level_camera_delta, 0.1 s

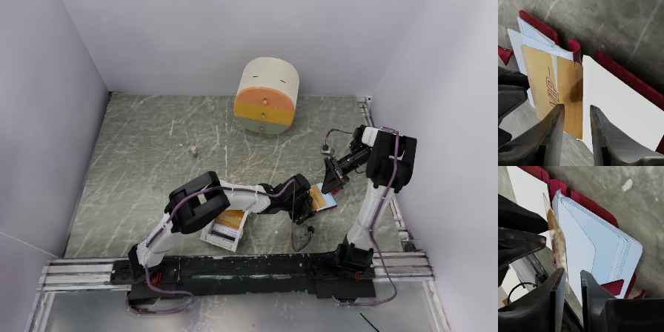R 309 904 450, -73 62 -27, 58 78 22, 15. L 248 913 404, 73 68 8, -64 73 -23, 19. Camera 938, 4 86 51, 100 -4 0

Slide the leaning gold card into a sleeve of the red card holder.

R500500500500500500501 L502503504501498499501
